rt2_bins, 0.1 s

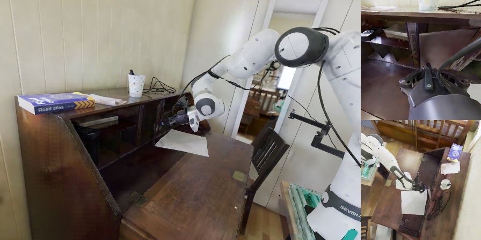R 755 -196 120, 86 19 -48, 22 -98 -1, 0. Camera 359 601 461, 32 -89 -32, -91 -38 17

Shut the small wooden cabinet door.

0 136 132 128 128 126 125 255
